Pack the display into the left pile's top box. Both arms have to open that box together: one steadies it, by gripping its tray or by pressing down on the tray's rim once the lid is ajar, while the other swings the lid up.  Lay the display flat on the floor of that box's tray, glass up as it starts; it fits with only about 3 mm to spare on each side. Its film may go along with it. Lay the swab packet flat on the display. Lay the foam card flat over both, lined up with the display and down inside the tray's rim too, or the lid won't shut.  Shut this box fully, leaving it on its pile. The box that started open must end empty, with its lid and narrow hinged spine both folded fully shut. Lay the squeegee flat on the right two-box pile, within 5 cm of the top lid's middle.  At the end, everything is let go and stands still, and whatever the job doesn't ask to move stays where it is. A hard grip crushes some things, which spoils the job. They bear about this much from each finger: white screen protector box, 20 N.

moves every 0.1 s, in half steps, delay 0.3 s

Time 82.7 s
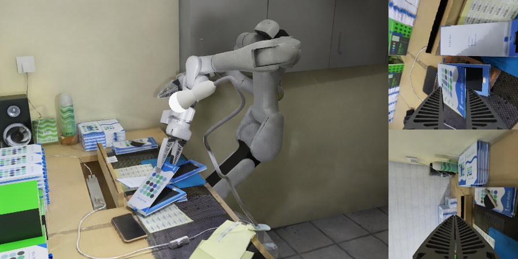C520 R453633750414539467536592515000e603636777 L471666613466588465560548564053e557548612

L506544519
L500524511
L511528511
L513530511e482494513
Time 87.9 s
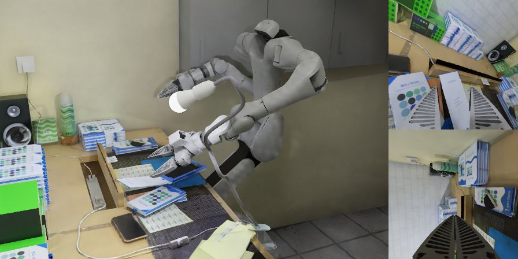C520 R453633750414539467536592515000e603636777 L456666616418553521484443580072e592565602

L482534502517488506500e449520505
L492524504509494504500e464508504
L483506500505496504500
L480502497507494505500
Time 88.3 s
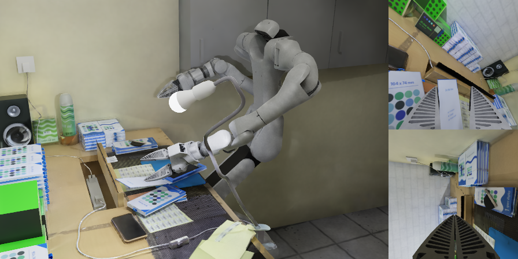C520 R453633750414539467536592515000e603636777 L450670616411542519479427566072e584570602

L487514500509494504500
L491514501507496503500
L494514500506496502500
L494512500506496502500
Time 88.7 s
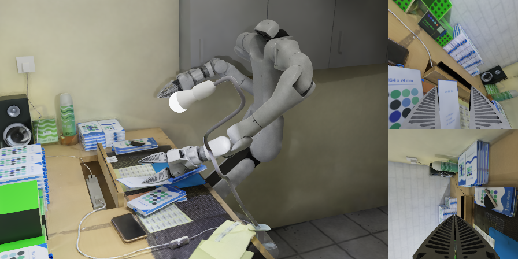C520 R453633750414539467536592515000e603636777 L447671616409538518479423560072e579572602

L494512500506496502500
L494512500506496502500
L496510500e481502506
L498508499e484498503
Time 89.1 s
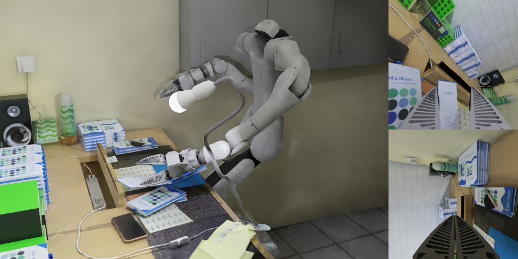C520 R453633750414539467536592515000e603636777 L446673616408535517479419555072e576574603

L494496500
L496494499
L499500497
hold
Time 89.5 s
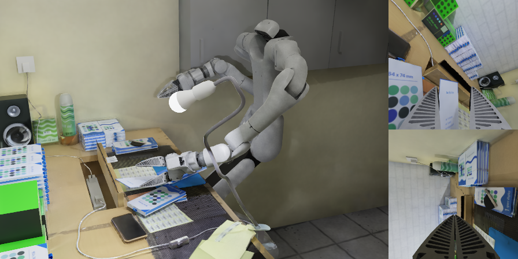C520 R453633750414539467536592515000e603636777 L445675616408534516479418553072e573575604

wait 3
R498506493500498500500e497504503
R497520469503490499500e488508504
R495540434504480500500e474518505
R494558402506470500500e462524505
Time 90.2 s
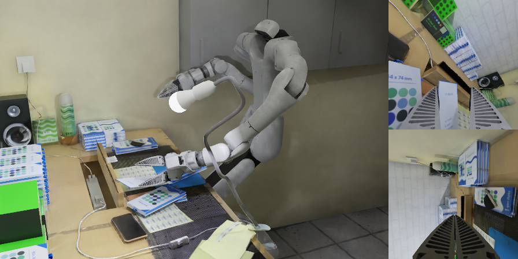C520 R453633750414539467536592515000e603637777 L445674615407534516479418554072e573575604

R500574374507460498500e450530507
R509584356507454498500e438534507
R518590349507448498500e429534508
R529596349507444498500e420534509
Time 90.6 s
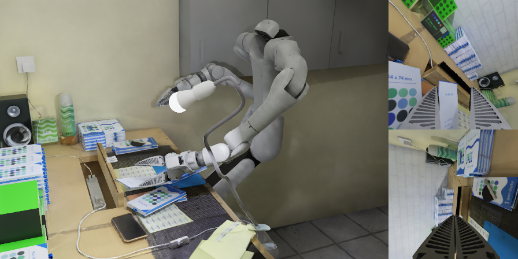C520 R453643736420541456534591524000e598640778 L445674615407534516479418554072e573575604

R536598358507444498500e414532508
R548596371507444498500e412526508
R553590392505444498500e408522506
R556582414503448497500e407516508
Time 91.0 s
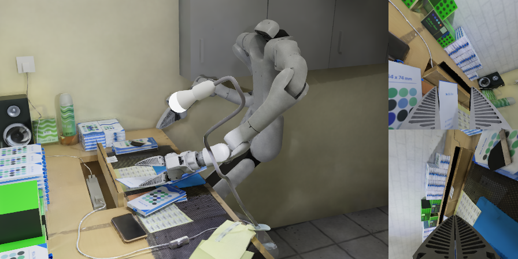C520 R457662707441546433525589539000e584646779 L445674615407534516479418554072e573575604

R554572435503452497500e410510507
R553562456503456497500e414506506
R546548474501460496500e419502504
R537536486500466496500e428498503
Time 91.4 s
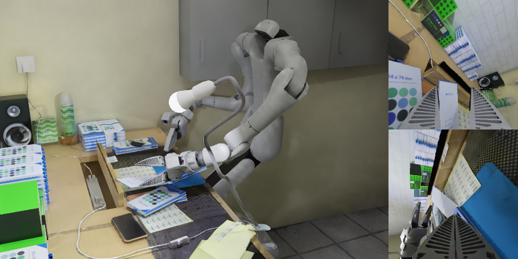C520 R468680687470549418511587548000e567650781 L445674615407534516479418554072e573575604

R528524493500474496500e441496504
R520514499499482497500e458496504
R513506500499490497500e476498502
R507502498e489498500
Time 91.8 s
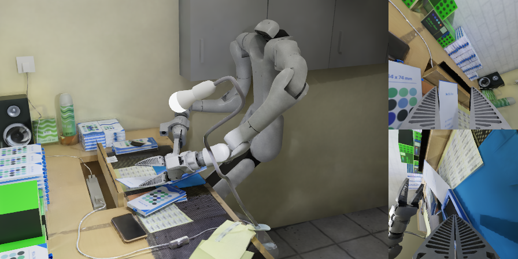C520 R477690683493551414501586551000e553650782 L445674615407534516479418554072e573575604

R503500499
hold
R503498497
R505498498
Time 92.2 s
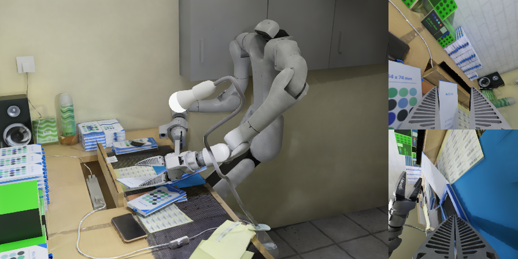C520 R479692683499550414500586550000e549650782 L445674615407534516479418554072e573575604

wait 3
R500504500
R500508500
R500512500e493500531
R498508499e491498541
R490512509
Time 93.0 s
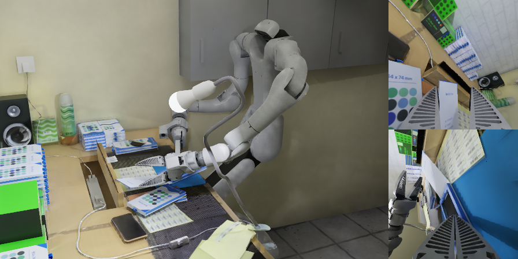C520 R479692683500550413500587550000e548650783 L445674615407534516479418554072e573575604

R493510506
R497512501e493496530
R497512501e491496535
R490508509
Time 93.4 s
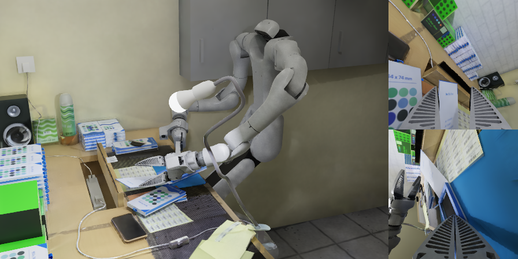C520 R480693682500550413499587550000e547650788 L445674615407534516479418554072e573575604

R491502507
R492502504
R495502502
R495502502
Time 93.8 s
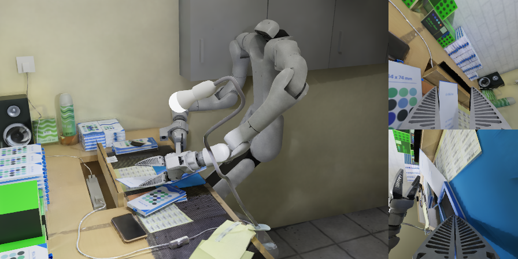C520 R480694682500550413499587550000e547649792 L445674615407534516479418554072e573575604

R497502501
hold
hold
R499504502
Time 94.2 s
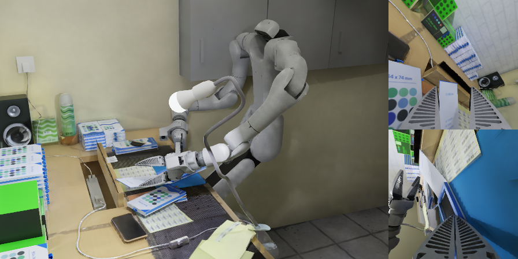C520 R480694682500550413500587550000e547649792 L445674615407534516479418554072e573575604

R499506502
R500506500
R500504500e493498512
R501504503e493498512
R501504503
R501504503
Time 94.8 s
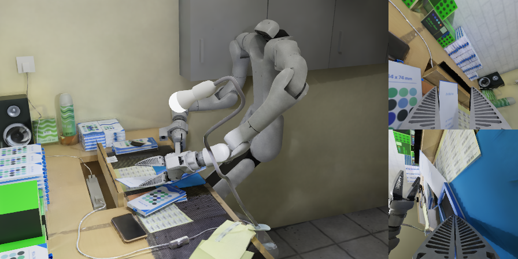C520 R479694682499550413500587550000e547649792 L445674615407534516479418554072e573575604

R502504501
R502504501
R502504501
R502504501 L477514500
R502504501 L454530502
R502504501 L443540509
R502504501 L445544509
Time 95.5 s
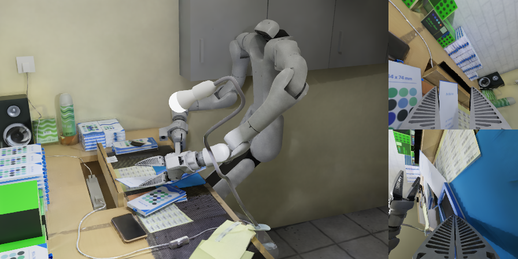C520 R479694682499550413499587550000e546649793 L444675615407534516479418554072e572576604

R502504501 L473506515496504500500
R502504501 L500468523487506501500
R502504501 L516440525473506503500
R502504501 L520428527466508506500e556460476
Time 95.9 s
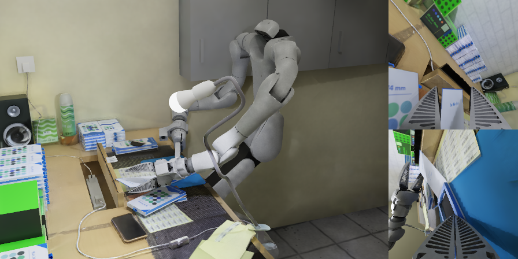C520 R479694682499550413499587550000e546649793 L434681615407534516479419554072e562580608

R502504501 L524426533463510508500e559464479
R502504501 L532434533464508506500
R502504501 L535438539464508506500
R502504501 L532438540466508506500
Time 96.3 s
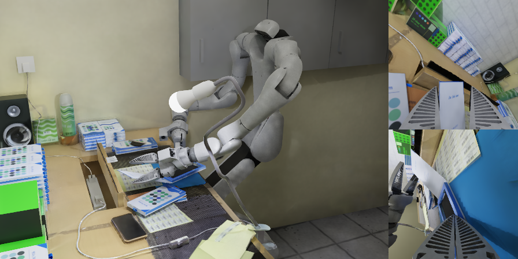C520 R479694682499550413499587550000e546649793 L439673622408537515484431570072e568574605

R502504501 L520454527479504505500
R502504501 L522460527480504503500
R502504501 L537466539471508502500
R502504501 L528470534478506502500
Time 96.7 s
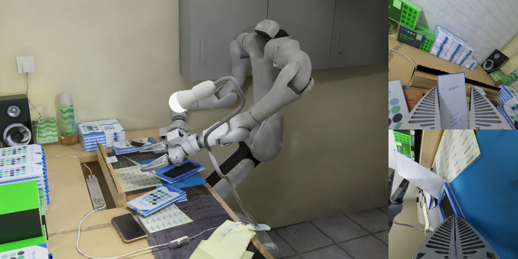C520 R479694682499550413499587550000e546649793 L446665630409539512490450586072e578569603

R502504501 L530474535478506502496e515482499
R502504501 L543482544470508500500e517484500
R502504501 L522466538477508504500
R502504501 L524476539477508504500
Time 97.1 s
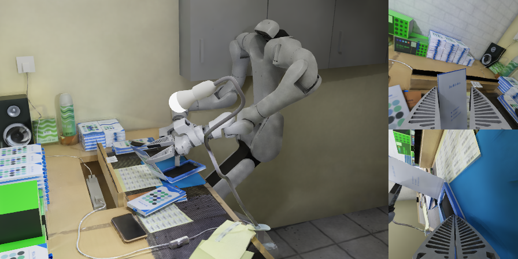C520 R479694682499550413500587550000e546649793 L454661637409541509494465594072e584567602

R502504501 L543496544470510500500
R502504501 L534498536479508499500
R502504501 L526496529480506501500
R502504501 L529502530478508500500
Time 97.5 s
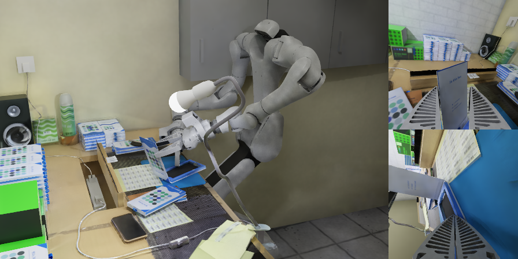C520 R479694682499550413500587550000e546649793 L461659645410542507500484599069e586566602

R502504501 L532508535479508499500
R502504501 L518502522487504500500
R502504501 L516506521489506500500e500508500
R502504501 L519510518487506500500e503510499
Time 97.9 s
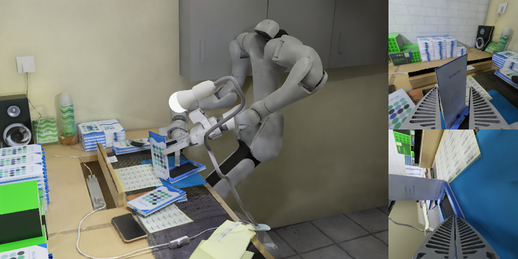C520 R479694682499550413500587550000e546649793 L468660651410543504505500600069e587566602

R502504501 L518510515490504498500
R502504501 L512506513492504499500
R502504501 L510504512492504499500
R502504501 L511506511494502500500
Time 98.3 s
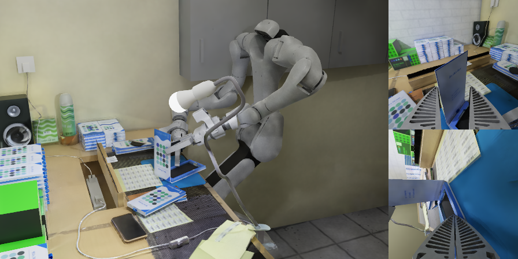C520 R479694682499550413500587550000e546649793 L471662654410544504508509599069e586567602

R502504501 L508504512496502500500
R502504501 L508504512496502499500
R502504501 L507500511494502500500e509508499
R502504501 L504500508e511510498
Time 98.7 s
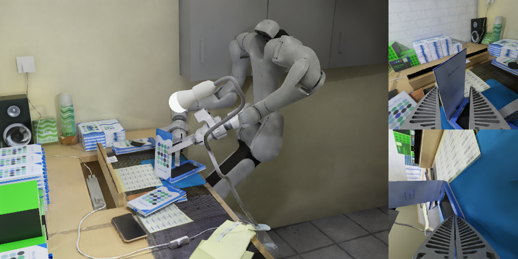C520 R479694682499550413500587550000e546649793 L473663656411545503510514598069e585567602

R502504501 L507506503
R502504501
R502504501 L499496502
R502504501 L499496504
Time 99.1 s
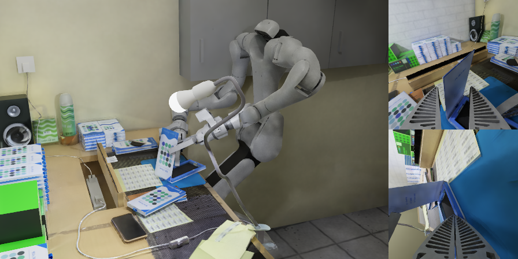C520 R479694682499550413500587550000e546649793 L474664657411545502511517598069e585569602

R502504501 L499496504
R502504501 L499496502
R502504501
R502504501
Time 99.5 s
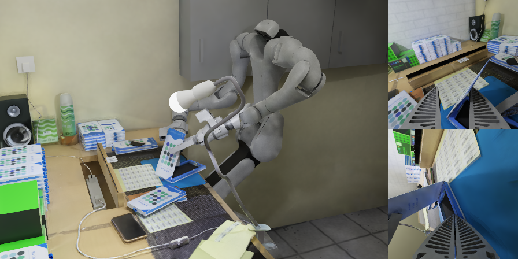C520 R479694682499550413500587550000e546649793 L474664657411545502511517598069e586569602

R502504501
R502504501
R491480512
R482458521
R465442530
R460442534e457482540
R473464522e469486531
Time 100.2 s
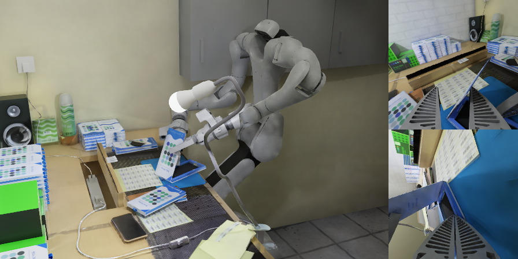C520 R479693684500551414500586551000e545649794 L474664657411545502511517598069e586569602

R488486510
R501490496
R502490494
R502490494
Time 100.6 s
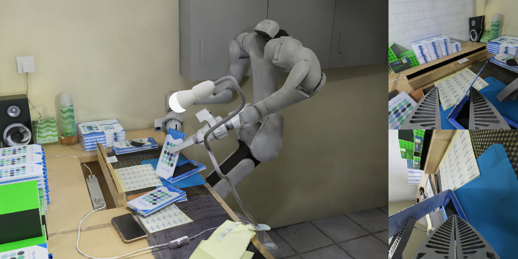C520 R473686690499551414500586551000e540647799 L474664657411545502511517598069e586569602

R502490494
R501492496
R500496496
R499496497
hold
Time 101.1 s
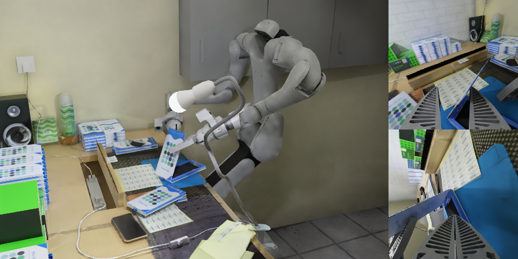C520 R473685689499551414500586551000e540647800 L474664657411545502511517598069e586569602

hold
hold
hold
R501500498e503502499
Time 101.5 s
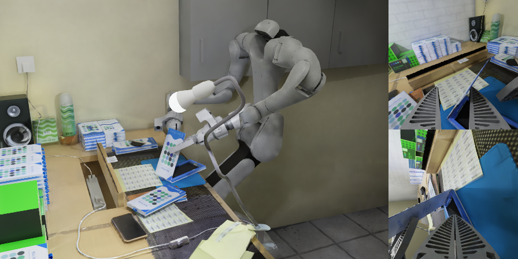C520 R473685689500550414499586550000e541647799 L474664657411545502511517598069e586569602

R504494489499504502500e517506494
R504484478498510506500e537512488
R503476474497516507500e558516481
R499462474495522507500e575516477
R490446481492530505500e590514472
R477432500492538505500e601508469
R464420527490546503500e611502467
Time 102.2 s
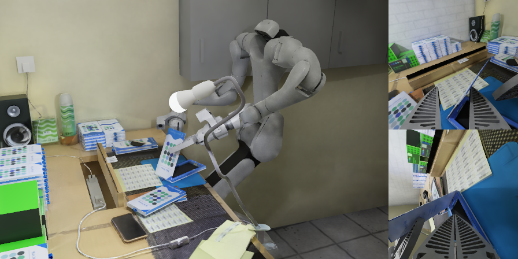C520 R473680684491549413500587549000e548649797 L474664657411545502511517598069e586569602

R452410559490554503500e617492462
R444408592491558501500e619484461
R444406626492562499500e615474462
R448412658493564497500e608466463
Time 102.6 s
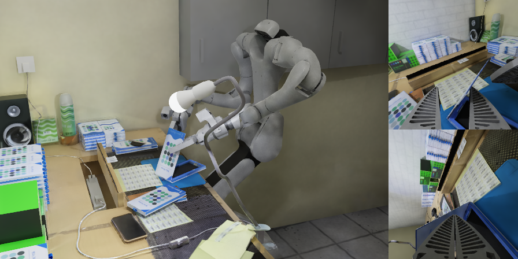C520 R467666686465543416509590542000e567650791 L474664657411545502511517598069e586569602

R457418678493564497500e601462465
R470430683495562496500e587458466
R485440676498556495500e574460468
R497450657497546497500e557464474
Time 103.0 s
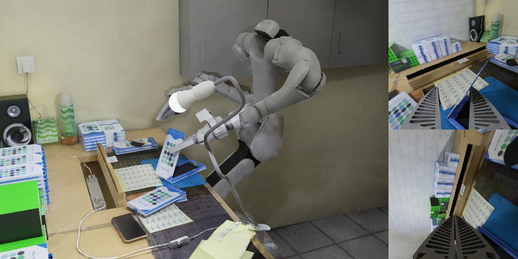C520 R456647712433538436524592530000e588645783 L474664657411545502511517598069e586569602

R503464623499534497500e541472481
R505482579501522498500e526482488
R501494537501510498500e510492495
R501500515
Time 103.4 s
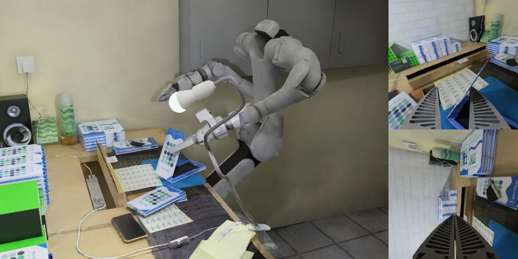C520 R453634743416538461534592517000e601638778 L474664657411545502511517598069e586569602

R500500506
R500498506
R500498506
R500500504
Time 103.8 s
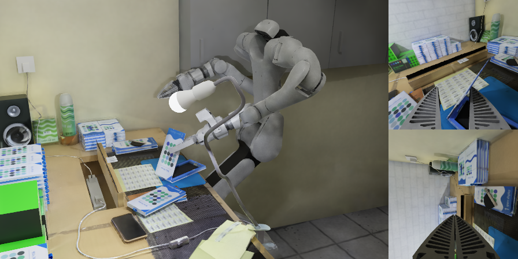C520 R453633749414539467536592515000e603637777 L474664657411545502511517598069e586569602

R499500502
hold
L507492511491508490500
L516482521480514480500
L510464525476516478500
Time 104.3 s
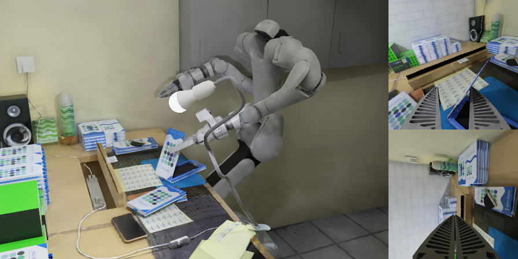C520 R453633750414539467536592515000e603637777 L474664657411545502511517598069e586568602

L507462526475518480500
L508464524474518479495
L512468526474518479495
L518484532474520479500e423424529
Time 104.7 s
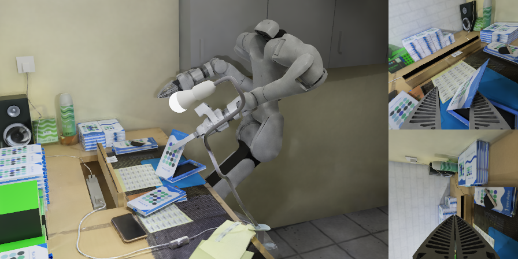C520 R453633750414539467536592515000e603637777 L478662662419558504523526594069e587560603

L523500534472520479500
L530516539472520479500
L535528543472522479500
L536534541472522479500
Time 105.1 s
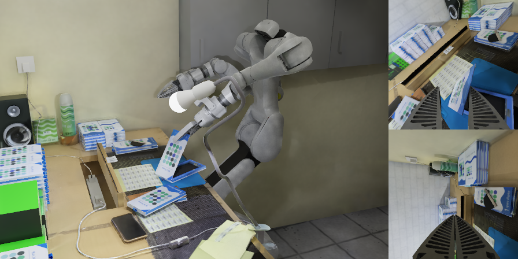C520 R453633750414539467536592515000e603637777 L481657667428570501538537585064e575545607

L533534538471522481500
L528542538473522481500
L526550538475524482500e407476606
L526556538475526482500e414480617
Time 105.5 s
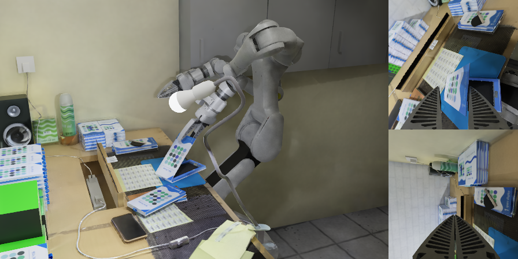C520 R453633750414539467536592515000e603637777 L487662674439579496554545571064e555534620

L525554537475526482500
L516556536476524485500
L517562530480524486500e443514611
L512542519488516491500e470498587
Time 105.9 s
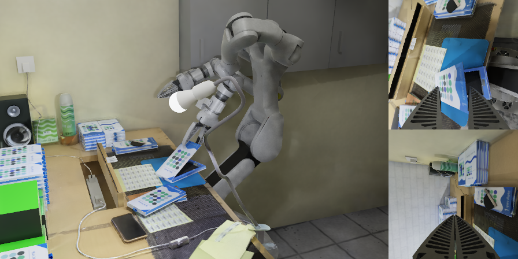C520 R453633750414539467536592515000e603637777 L493671681448585490570549553064e538530639

L504532517489512494500
L498532516489512496500
L506538517489512494500
L508524514496508494500e494498557
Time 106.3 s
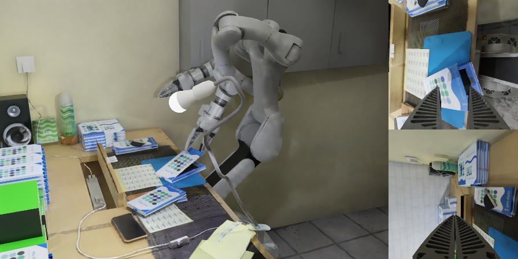C520 R453633750414539467536592515000e603637777 L495681686454588486580548537064e529532657

L510518514e499490555
L502510511
L501508509
L504504508
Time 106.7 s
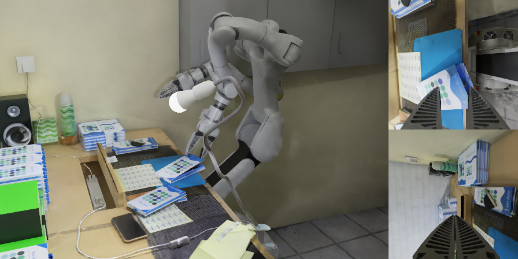C520 R453633750414539467536592515000e603637777 L497686688456588485584547529064e526534666

L507504509e504492540
L510502512e507488545
L507498511
L507498509
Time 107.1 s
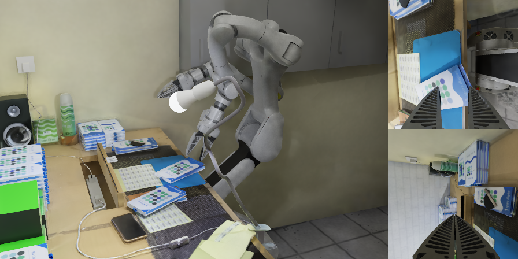C520 R453633750414539467536592515000e603637777 L497687689456588485583547529064e526533671

L508498512
L508496514e506492524
L505496510e505490526
L502498505
